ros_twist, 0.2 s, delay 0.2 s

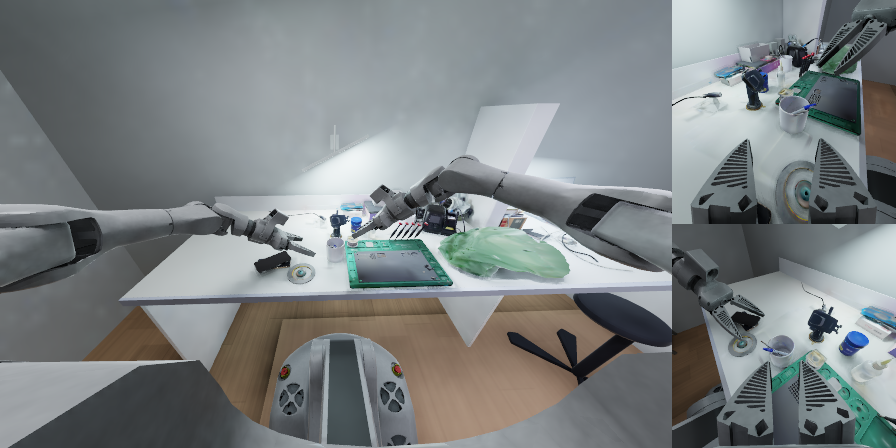R 401 -74 172, 38 58 -72, 83 -55 0, 51. L 409 143 98, 40 -68 -62, -86 -51 1, 116. Base. Camera -236 28 577, 87 -1 -50, -2 -100 0

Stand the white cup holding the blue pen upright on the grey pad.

right_twist: {linear: {x: 0.037, y: -0.141, z: 0.010}, angular: {x: 0.07, y: -0.06, z: -0.06}}
right_gripper: {position: 0.052}
left_twist: {linear: {x: 0.004, y: -0.055, z: 0.007}, angular: {x: -0.11, y: -0.11, z: -0.01}}
left_gripper: {position: 0.118}
cmd_vel: {linear: {x: 0.000, y: 0.000}, angular: {z: 0.00}}
